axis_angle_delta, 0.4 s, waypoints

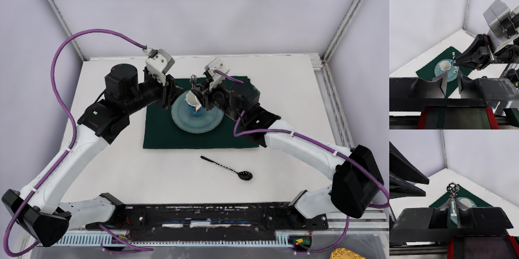R 338 25 307, 70 71 -7, 71 -71 0, 13. L 303 78 357, 69 -67 -28, -70 -71 1, 27. Camera -168 6 957, 48 3 -87, 0 -100 -3

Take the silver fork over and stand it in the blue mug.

right position: -0.1 -0.1 0.0; rotation: -0.81 -0.01 0.59 0.6; gripper: 0.0
left position: 1.3 -2.1 -0.1; rotation: 0.19 0.58 0.80 0.2; gripper: 2.8
